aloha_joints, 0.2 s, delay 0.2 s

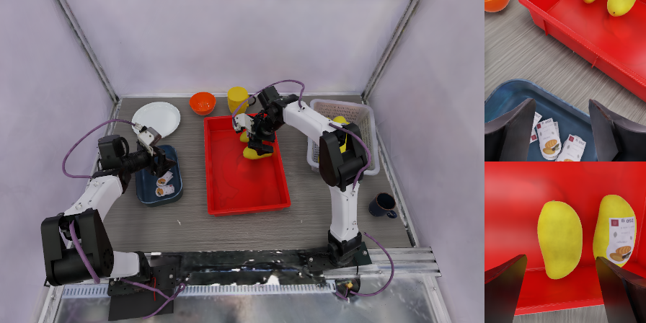R joints 20 118 97 -50 -24 -65, 415 -106 98, 12 49 -86, 99 -3 12, 74. L joints 4 80 43 2 50 28, 357 213 153, 59 -72 -37, -78 -63 0, 58. Camera -162 21 923, 52 -6 -85, -11 -99 0
[0.075, 1.393, 0.750, 0.038, 0.867, 0.490, 0.65, 0.348, 2.062, 1.693, -0.876, -0.426, -1.140, 0.84]

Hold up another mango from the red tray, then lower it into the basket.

[0.075, 1.393, 0.750, 0.038, 0.867, 0.490, 0.66, 0.343, 2.063, 1.704, -0.902, -0.442, -1.146, 0.86]
